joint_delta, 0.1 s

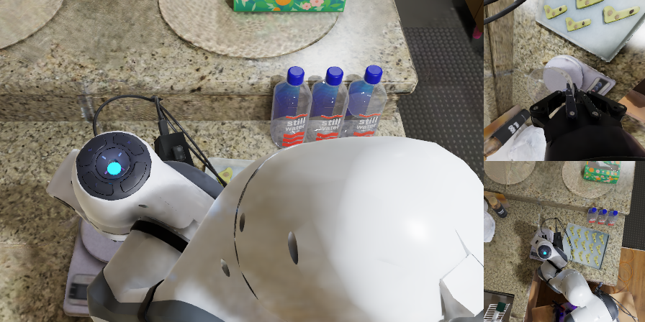R joints 15 1 3 -143 -21 163 -51, 522 175 94, 37 0 -93, -93 2 -37, 8. Camera 90 180 812, 55 -24 -80, -37 -93 2

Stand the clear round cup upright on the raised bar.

R504488504502533471464501
